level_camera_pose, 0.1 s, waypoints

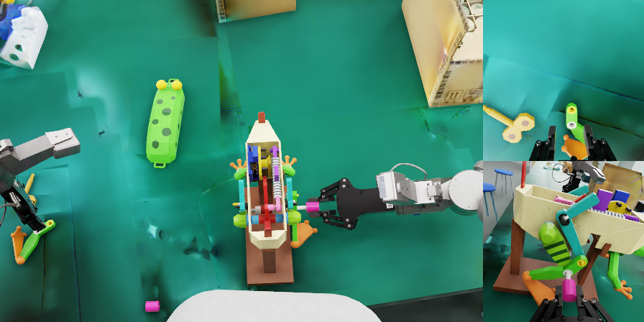R 76 928 408, -97 25 2, -4 -23 97, 17. L -451 965 419, 6 100 -8, 55 -10 -83, 36. Camera 1010, -5 88 48, 100 6 0
R519732352403525502496477597017 L387741355506600492555490417036

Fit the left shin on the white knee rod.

R519732352403526502496477597000 L388747353505599490555489417032
